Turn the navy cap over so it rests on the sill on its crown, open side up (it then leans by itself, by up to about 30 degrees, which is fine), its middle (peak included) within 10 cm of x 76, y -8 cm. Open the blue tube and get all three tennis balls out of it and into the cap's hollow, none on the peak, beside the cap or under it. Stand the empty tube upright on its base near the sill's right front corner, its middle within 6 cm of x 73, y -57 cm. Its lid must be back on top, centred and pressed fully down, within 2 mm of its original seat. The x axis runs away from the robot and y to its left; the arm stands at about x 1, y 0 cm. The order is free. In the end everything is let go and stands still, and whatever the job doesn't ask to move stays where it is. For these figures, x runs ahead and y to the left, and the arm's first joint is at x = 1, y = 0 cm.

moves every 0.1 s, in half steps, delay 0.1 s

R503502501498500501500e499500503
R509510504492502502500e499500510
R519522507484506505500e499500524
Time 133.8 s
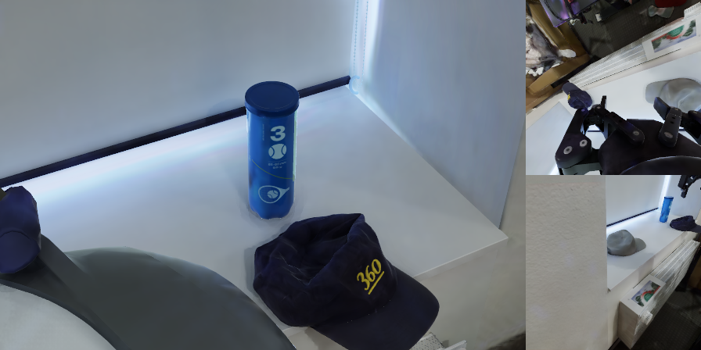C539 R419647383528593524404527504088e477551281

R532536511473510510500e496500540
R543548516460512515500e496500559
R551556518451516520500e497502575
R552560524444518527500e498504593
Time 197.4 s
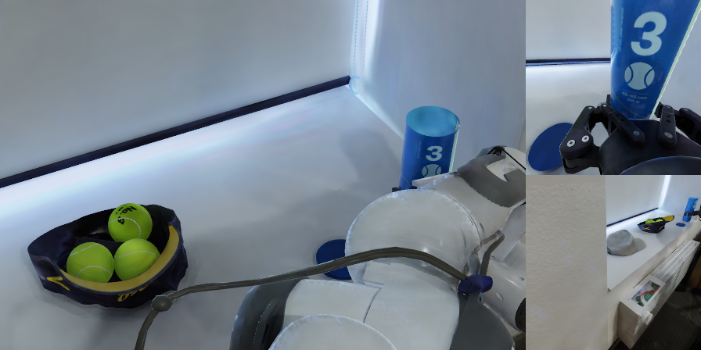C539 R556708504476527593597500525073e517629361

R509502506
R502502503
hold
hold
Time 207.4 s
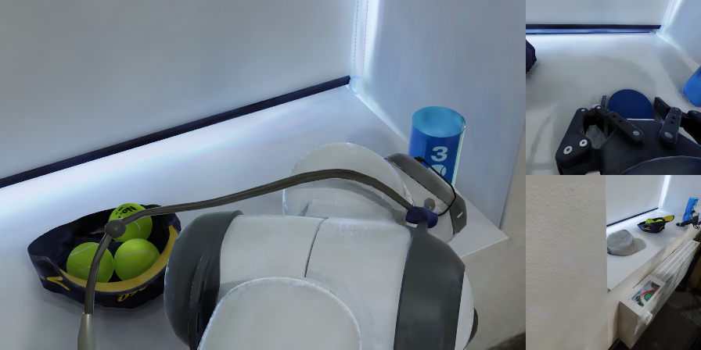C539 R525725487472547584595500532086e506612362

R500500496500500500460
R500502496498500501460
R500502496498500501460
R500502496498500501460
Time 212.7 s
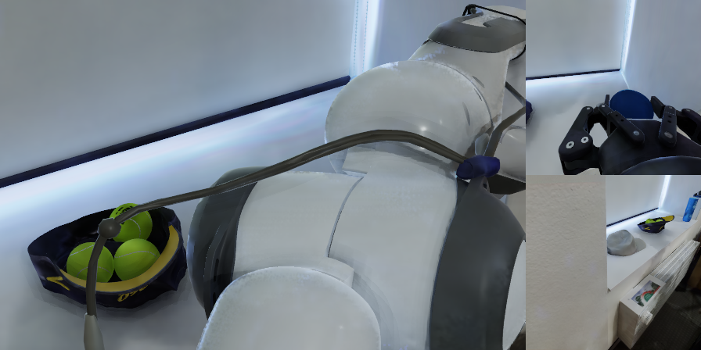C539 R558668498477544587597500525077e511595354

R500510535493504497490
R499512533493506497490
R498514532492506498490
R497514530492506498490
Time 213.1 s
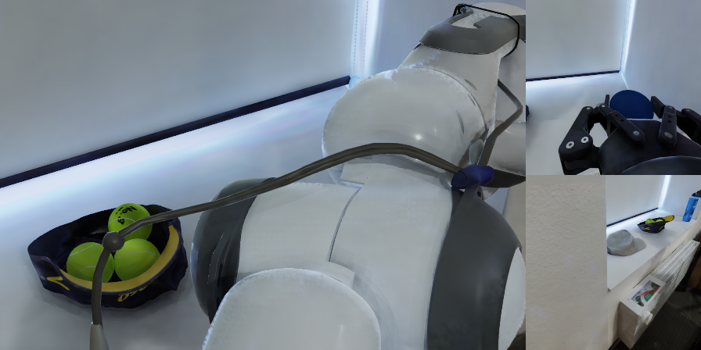C539 R557668502477544587597501526077e511599356

R500512526493504497490
R503510520493504497490
R504510514493504497490
R505508511493506497490
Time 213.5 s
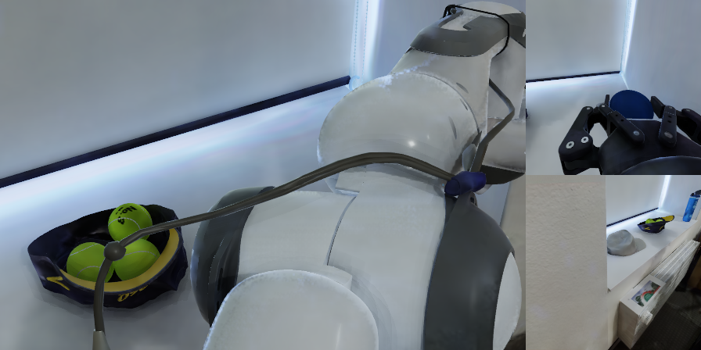C539 R557669505477544587597501526077e511602357

R504508510493504497490
R502508508493504497490
R500508507494504499490
R500506504
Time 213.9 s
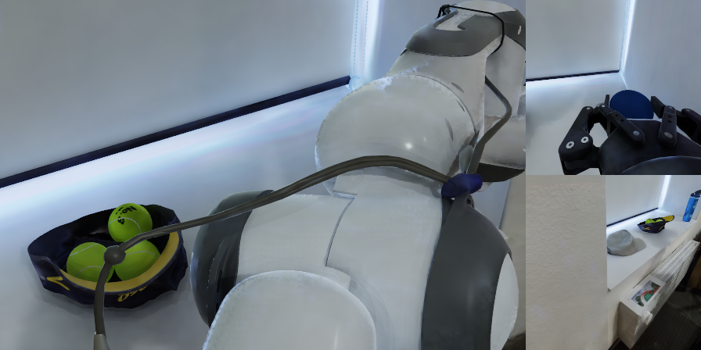C539 R557669505478546586597500525077e511603358

R501504502
hold
hold
hold
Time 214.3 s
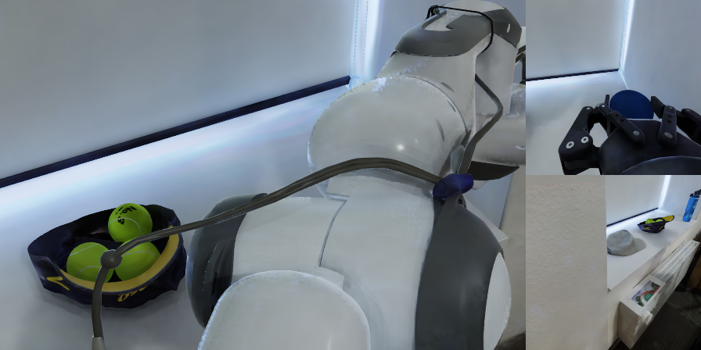C539 R557670506479547586597500524077e510604358

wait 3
R499506498
R499512498
R499512498
R500516500
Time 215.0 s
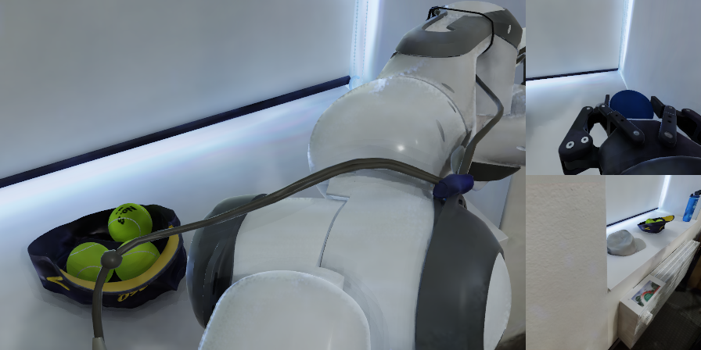C539 R557671506479548585597500523077e510604358

R498516501
R498514501
R500520500
R500526500
R500526500
R500524500
R499524498
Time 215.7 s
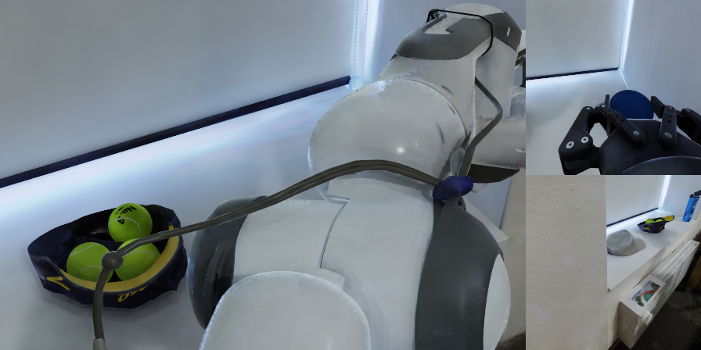C539 R557672506479548585597500524077e510605359

R499524498
R499524498
R499524498
R499524498
R499522498
R501514497
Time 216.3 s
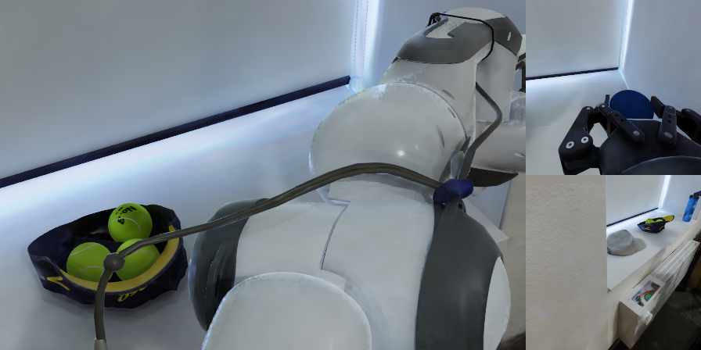C539 R557673506479547586597501523077e511605359

R501514497
R500514496
R500514496
R500514496
R500514496
R500514496
R500514496
R500514496
R500514496
R500508496499500498514
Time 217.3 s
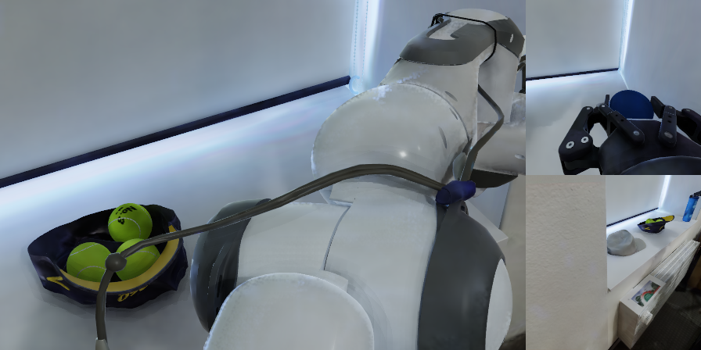C539 R557673506479546586597501523077e511606359

R500504496499500498511
R500504496499500498511
R500504496499500498510
R503466486
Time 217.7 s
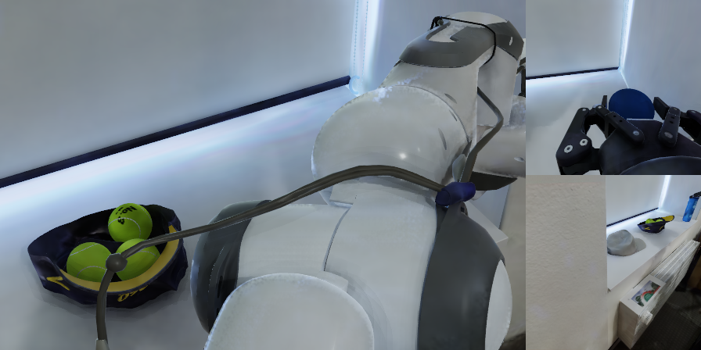C539 R557675506479547586597501524087e511606359

R507420477
R512404450
R513408426
R511424411
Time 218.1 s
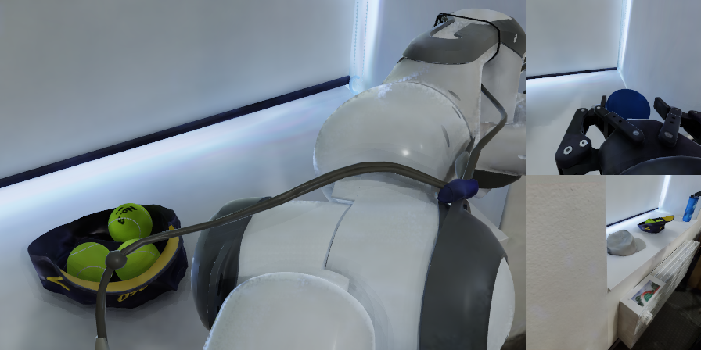C539 R559671505480547586597499523088e511604358

R505438408
R493450424
R487454433499496506500
R485458441500496504500
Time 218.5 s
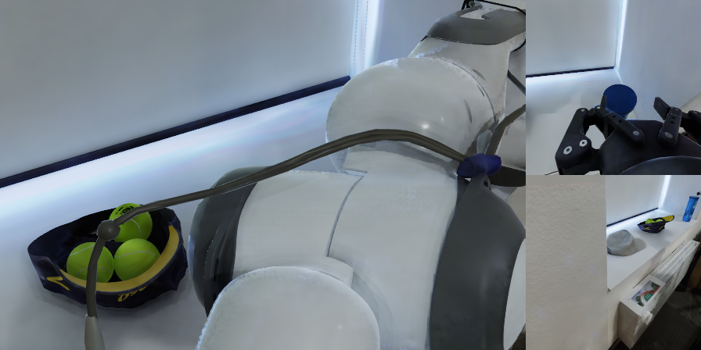C539 R563666496482548586598498522088e511594353

R487458445
R489458448
R490456452
R492456456
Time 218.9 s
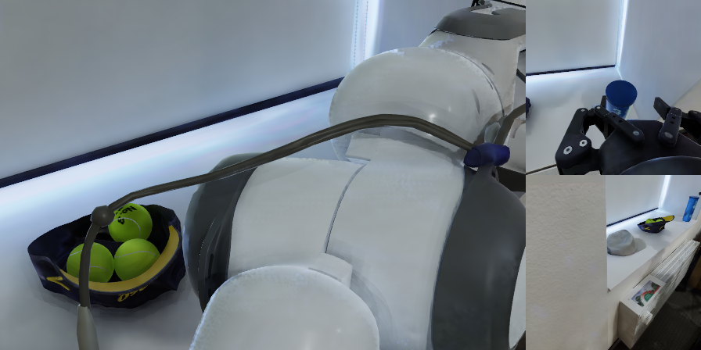C539 R563666492481548586597499522088e511590351

R490456457
R491456459
R490458464
R490460469
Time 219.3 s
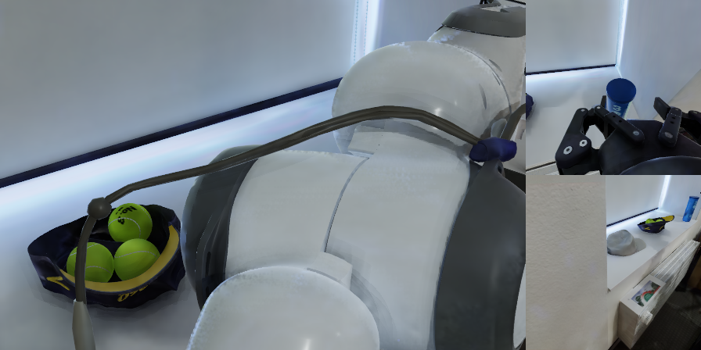C539 R564664489481548585597499522088e511587349

R489464474
R488464477
R489468479
R492476484
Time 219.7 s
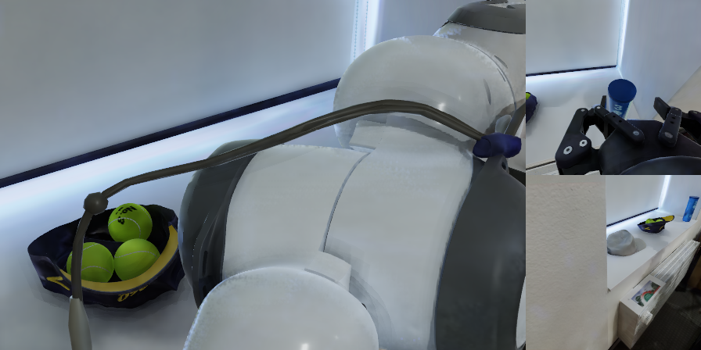C539 R563662487480547586597500523088e510585347

R494488490
R495500496
R498506501
R499508506
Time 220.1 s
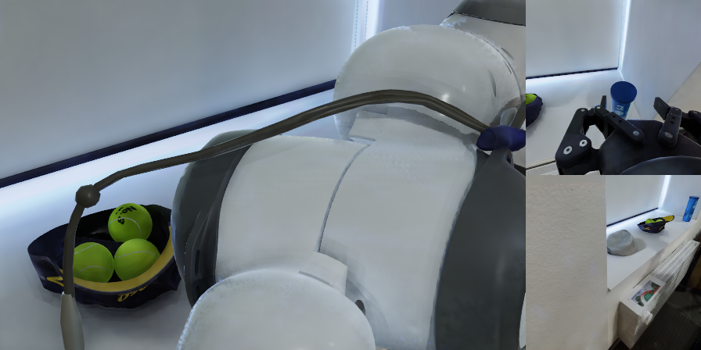C539 R562659485479547586597500524088e510581345

R500506507
R502504508
R504502507
R506504506
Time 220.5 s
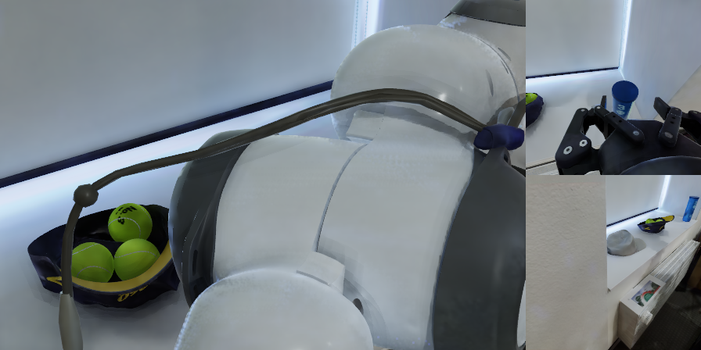C539 R561659485479547586597500524088e509581345

R506504506
R506504506
R506504506
R504502507
R504502507
R504500507
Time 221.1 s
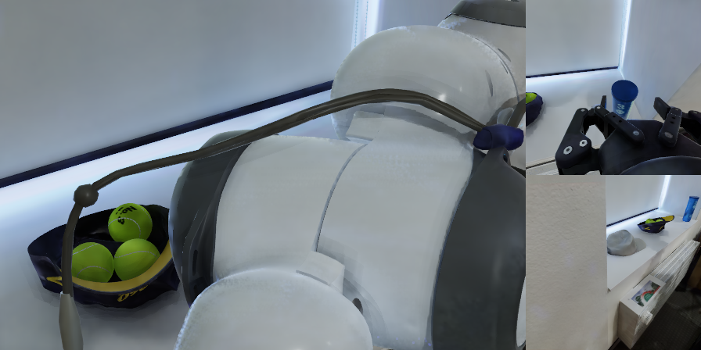C539 R562660484479547586597500524088e509582345

R503498505
R502498503
hold
hold
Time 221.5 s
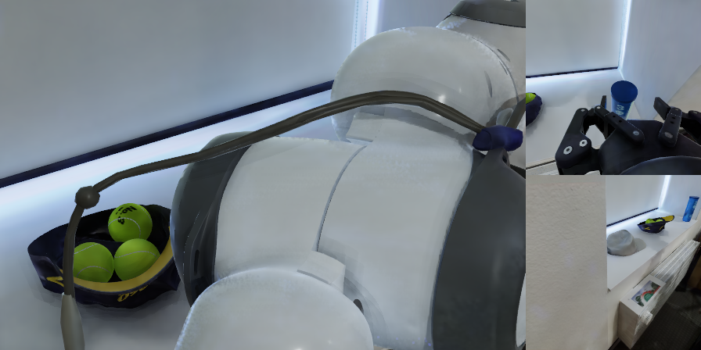C539 R562660485479547586597500524088e510582346

hold
hold
hold
hold
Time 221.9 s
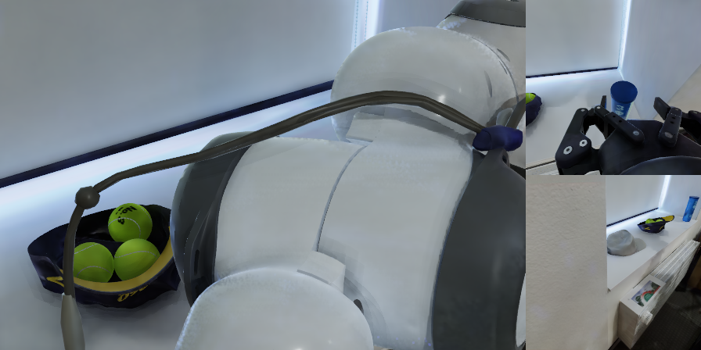C539 R562660485479547586597500524088e510582346

hold
hold
hold
hold
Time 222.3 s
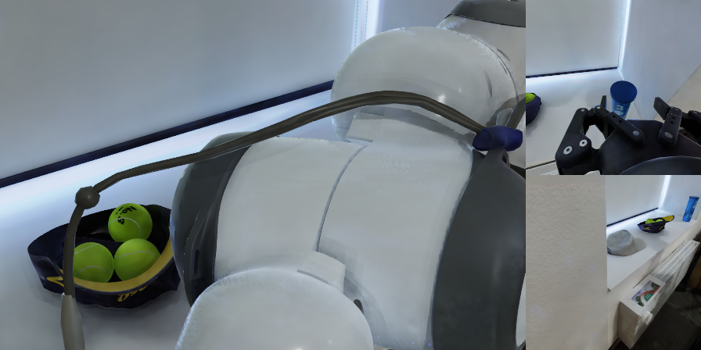C539 R562660485479547586597500524088e510582346

hold
hold
hold
hold
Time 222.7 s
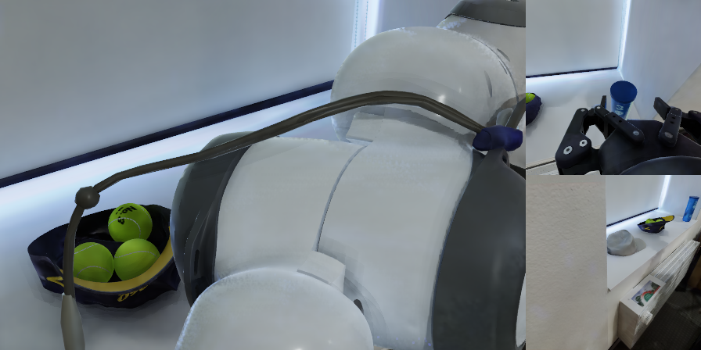C539 R562660485479547586597500524088e510582346

done
